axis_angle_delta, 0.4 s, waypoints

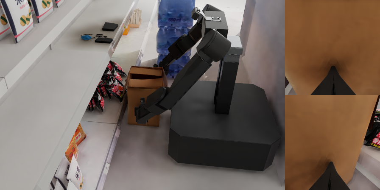R 380 -317 191, 57 82 -12, 82 -57 0, 0. L 379 -35 191, 10 -99 -7, -100 -10 1, 0. Camera 155 1563 1371, 12 -82 -56, -99 -14 0

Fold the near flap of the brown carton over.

right position: 0.8 -0.6 1.1; rotation: 0.74 -0.48 0.47 2.5
left position: 0.5 1.0 1.2; rotation: -0.70 -0.51 -0.51 1.8
